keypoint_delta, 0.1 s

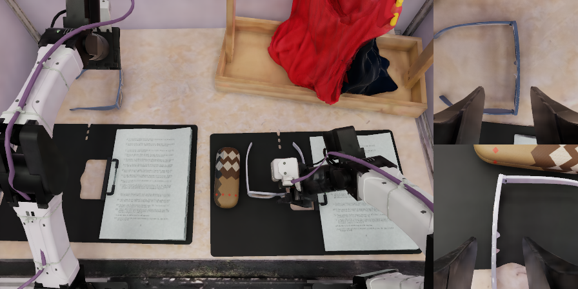R 128 780 235, -80 59 4, -2 -9 100, 46. L -306 703 557, -10 78 62, 99 11 3, 46. Camera 841, -3 91 42, 100 3 0

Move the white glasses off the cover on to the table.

R502521499501499502499500493 L500500500504500500496500500
